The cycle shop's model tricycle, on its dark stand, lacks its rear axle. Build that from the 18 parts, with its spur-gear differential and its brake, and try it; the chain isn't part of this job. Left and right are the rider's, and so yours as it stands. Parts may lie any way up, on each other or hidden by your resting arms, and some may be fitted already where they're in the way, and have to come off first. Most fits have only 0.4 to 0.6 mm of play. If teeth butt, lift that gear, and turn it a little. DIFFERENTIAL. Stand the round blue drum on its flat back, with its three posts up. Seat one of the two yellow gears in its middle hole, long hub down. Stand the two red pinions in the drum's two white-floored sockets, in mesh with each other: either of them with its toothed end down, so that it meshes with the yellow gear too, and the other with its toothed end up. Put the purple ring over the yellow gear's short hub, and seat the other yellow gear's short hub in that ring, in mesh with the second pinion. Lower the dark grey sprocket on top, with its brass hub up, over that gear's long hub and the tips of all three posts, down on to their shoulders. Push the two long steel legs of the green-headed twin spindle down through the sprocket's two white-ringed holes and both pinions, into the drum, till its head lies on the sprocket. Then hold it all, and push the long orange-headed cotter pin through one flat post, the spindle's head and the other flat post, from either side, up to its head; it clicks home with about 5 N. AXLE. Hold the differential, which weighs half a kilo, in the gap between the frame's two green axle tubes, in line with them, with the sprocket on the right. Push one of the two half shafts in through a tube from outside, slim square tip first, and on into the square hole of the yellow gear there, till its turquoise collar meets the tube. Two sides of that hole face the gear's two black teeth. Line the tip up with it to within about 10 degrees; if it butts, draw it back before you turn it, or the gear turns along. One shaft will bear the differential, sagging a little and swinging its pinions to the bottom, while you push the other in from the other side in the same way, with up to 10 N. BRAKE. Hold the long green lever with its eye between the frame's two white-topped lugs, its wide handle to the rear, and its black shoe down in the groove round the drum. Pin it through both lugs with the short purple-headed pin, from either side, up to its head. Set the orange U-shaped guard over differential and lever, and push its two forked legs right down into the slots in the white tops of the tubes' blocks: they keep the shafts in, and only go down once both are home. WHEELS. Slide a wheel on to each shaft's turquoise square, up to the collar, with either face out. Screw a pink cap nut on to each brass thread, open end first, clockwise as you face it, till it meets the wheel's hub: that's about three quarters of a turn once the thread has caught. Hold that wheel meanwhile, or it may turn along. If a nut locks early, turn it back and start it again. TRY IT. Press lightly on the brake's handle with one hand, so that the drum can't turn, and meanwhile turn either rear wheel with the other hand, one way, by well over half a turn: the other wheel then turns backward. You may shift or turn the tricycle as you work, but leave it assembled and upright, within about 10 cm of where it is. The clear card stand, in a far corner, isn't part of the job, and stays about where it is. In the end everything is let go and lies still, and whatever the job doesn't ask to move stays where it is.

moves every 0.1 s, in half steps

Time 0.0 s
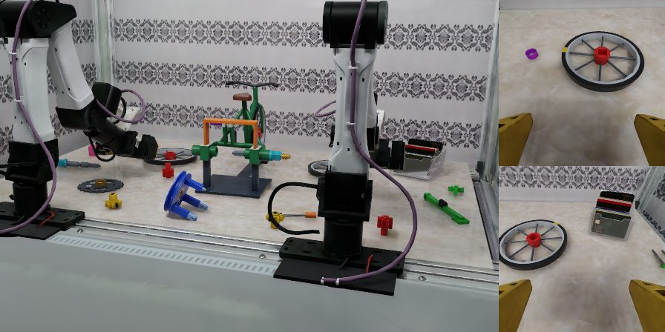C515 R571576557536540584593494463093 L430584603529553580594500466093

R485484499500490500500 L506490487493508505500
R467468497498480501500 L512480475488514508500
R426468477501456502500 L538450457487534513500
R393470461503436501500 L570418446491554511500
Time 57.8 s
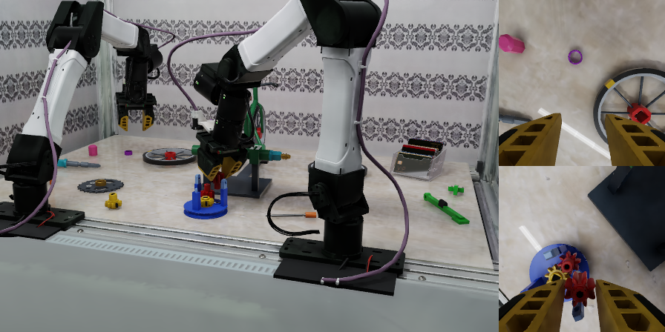C515 R485580530479594528582501558027 L425575630488596525595505529038

R499518485497494499490 L469514551514480497500
R499514485 L469514551514480497500
R497506492 L468514549514480497500
R497504497 L468514549514480497500
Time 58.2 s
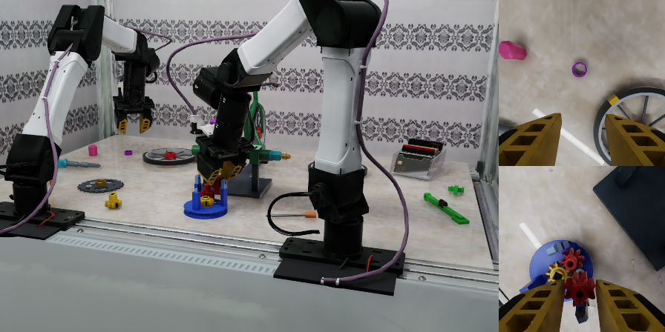C515 R485582528479594527580501559027 L422578634487596526593503537038

L470516548514482497500
L470518548512484498500
L471522546513486500500
L475526538511488501500
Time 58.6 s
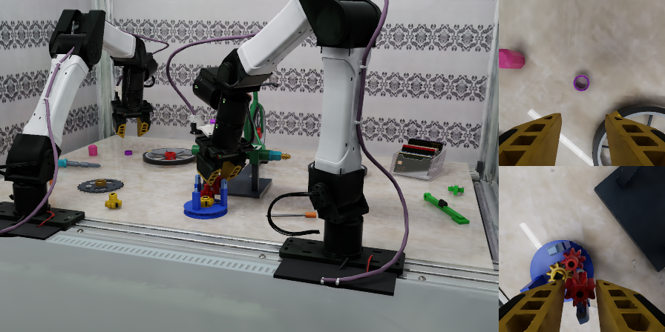C515 R485582528479594527580501560027 L420582638486595527591502542038

L477530531509492501500
L479522526508494499500
L479518520506494500500
L480514515504494501500
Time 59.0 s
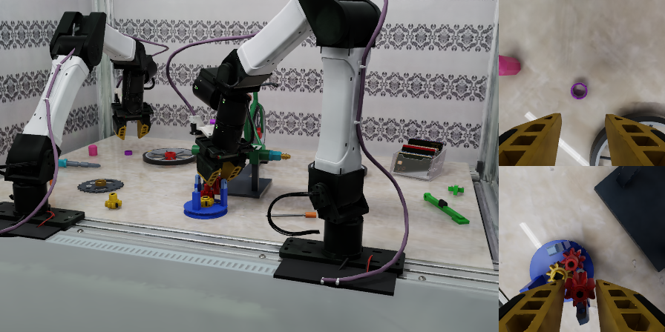C515 R485582528479594527580501560027 L420583640486595529591500543038

L479514514504494501500
L481516511503494501500
L481516511503494501500
L482516508
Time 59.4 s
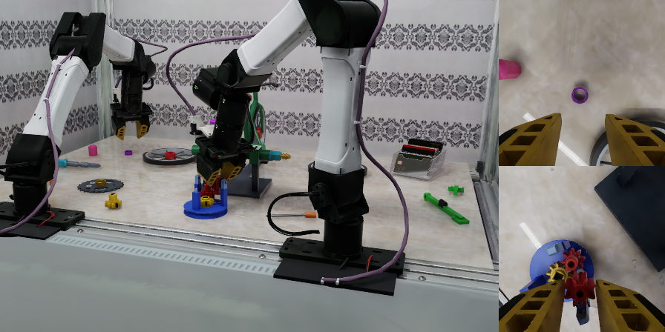C515 R485582528479594527580501560027 L419584641486594530590500544038

L487512505
L494508500
hold
hold
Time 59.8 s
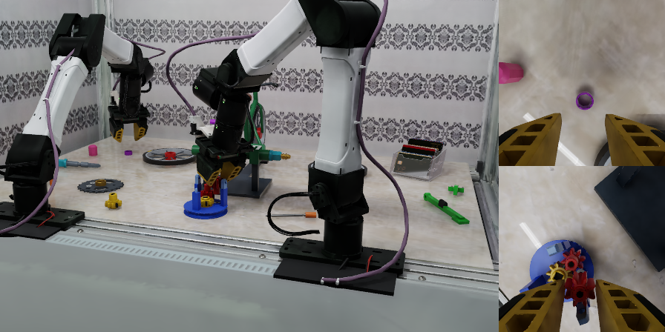C515 R485582528479594527580501560027 L418585641485594529589500545038

hold
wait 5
R501502497500510500490 L508510499502488499500
R503506497502518499490 L514522497501474497500
R503508497502518499490 L509528501502476499500
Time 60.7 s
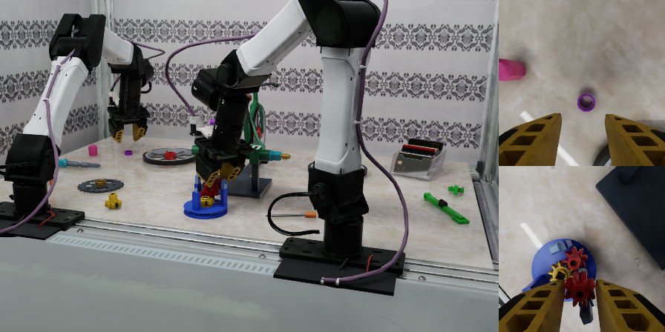C515 R484583527479594526581502558027 L417586641483594529586500551038

R504508501502514499490 L504532505500484500500
R505504509504510499490 L505524507500492500500
R503504509504508499490 L504518511
R503506509504508499490 L505516513
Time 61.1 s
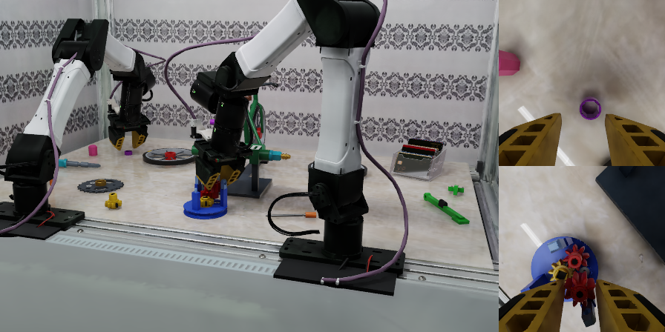C515 R484584526480594526583502556027 L416591641481595526583501556038

R503506509504506499490 L503516514
R505504509504506499490 L502512512
R505506509504506499490 L502512512
R505508507504506499490 L501514510
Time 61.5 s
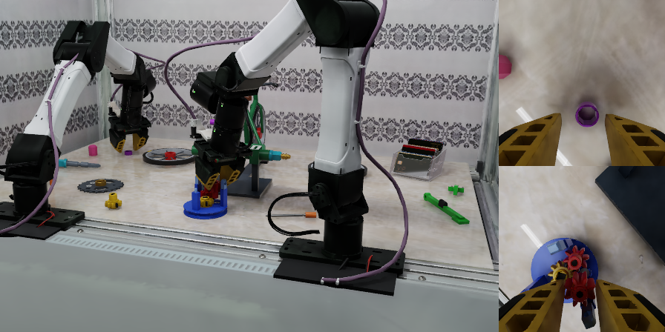C515 R484584527480594526583502556027 L417593642481594527583500556038

R505508507504506499490 L500516506
R506510506504506499490 L502512506
R506512504501506497490 L503510503
R507512502 L503508501
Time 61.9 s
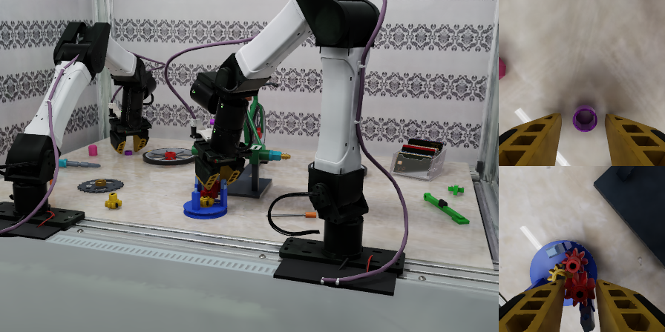C515 R484584527480594528583502555027 L417594643481594528583500556038

R507514502 L503506501
R505512502 L502506499
R502506506 L502508499
R501502508504504501490 L500506500
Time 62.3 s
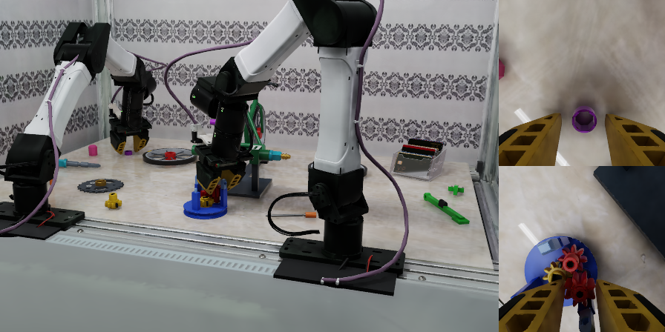C515 R485586527481595526583501555027 L417594643481594528583500556038

R501500508504504501490 L500506500
R501500508504504501490 L500504500498502501462
R500500506504504501490 L500500500500502500462
R502498506504504501490 L500498500500502500479
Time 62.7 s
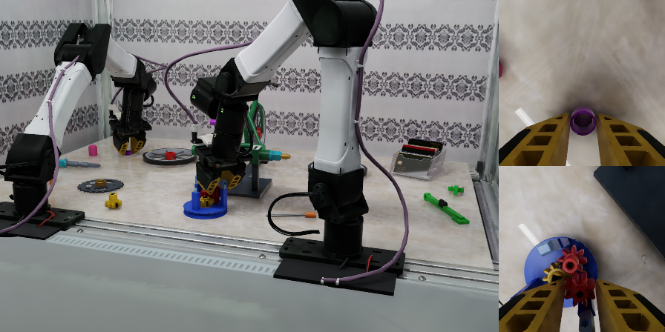C515 R485586527481594527583502555027 L417595643481594528583500556021

R502498506 L503498501500502500479
R502498506 L502498499500502500479
R502498506
R503498503
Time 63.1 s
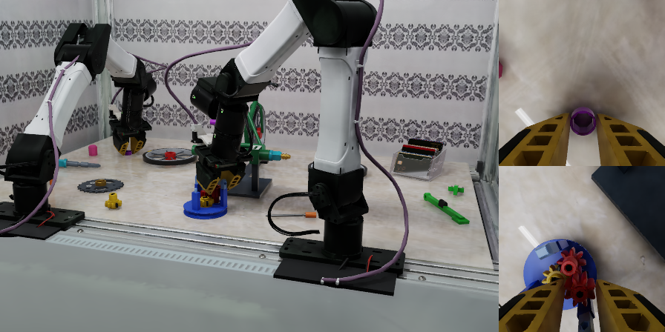C515 R485586527481594528584501554027 L417595643481594528583500556021

hold
hold
hold
hold
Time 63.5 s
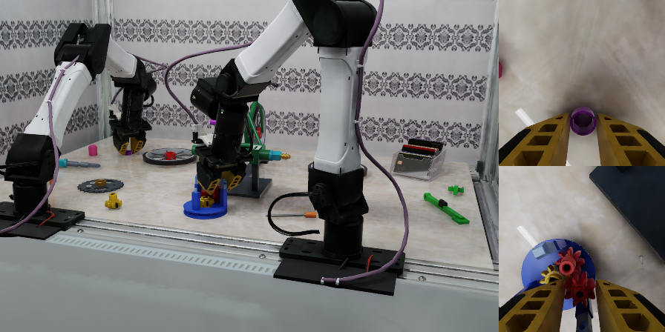C515 R485587527481594528584501554027 L417595643481594528583500556021

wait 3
L500476500
R498498501 L500454500
R500500500500500500516 L512438481500506500490
R500500500500500500516 L526420464502512499490
R503502497497500499514 L540404420502520499490
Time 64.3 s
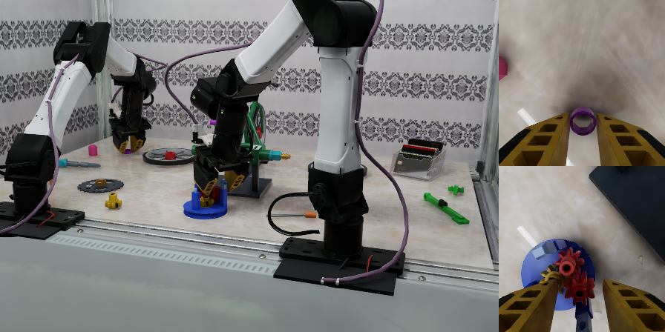C515 R485586527481594528584501554041 L417593640481594527584502554021

R506504494 L557388385502528499490
R512484485497500497500 L570376366503534497490
R516464480 L574376364505536496490
R529440492494504496500 L568388360503534497490
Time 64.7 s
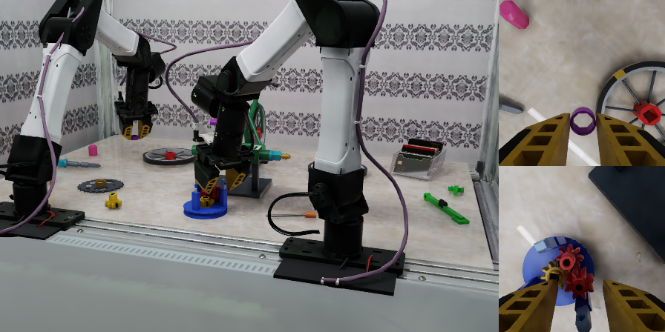C515 R486584526482594528584500554041 L427577620486594531592501538021

R539426510494508496500 L564400355499534498490
R556414544494516494500 L564410349497534499490
R573414564491522493500 L563416345496534499490
R591410574489524491500 L561424341496534499490
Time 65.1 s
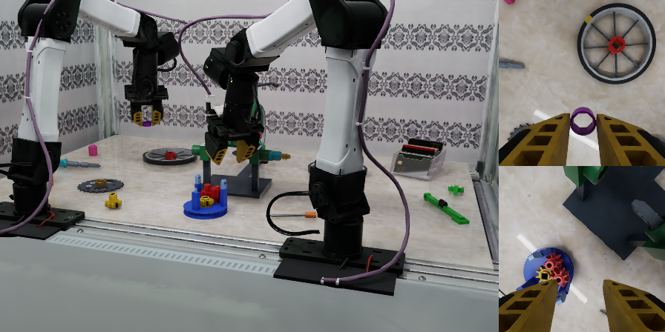C515 R492570536484593532590500544041 L440564599493594535598500518021

R600414573484522491500 L559432340496534499490
R608426566480522490500 L560450337497534499490
R613436556476520491500 L560464337497532499490
R618444548477520493482 L563486341497534499490
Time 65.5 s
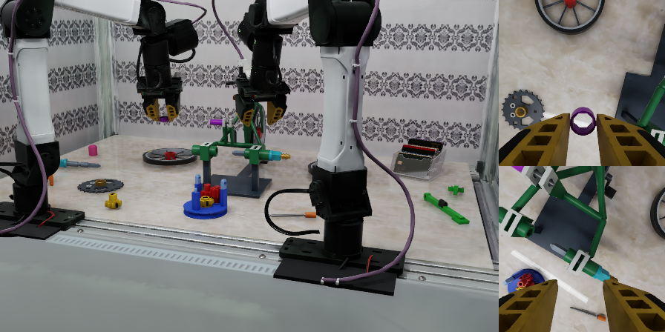C515 R509554553493593535596497527037 L454558573504594535600499492021

R624446546477520495482 L563500347499532498490
R632460539476520498490 L562520354500532500490
R635470536477520500500 L564532361501532497490
R643492527477520502500 L567540369503532497490
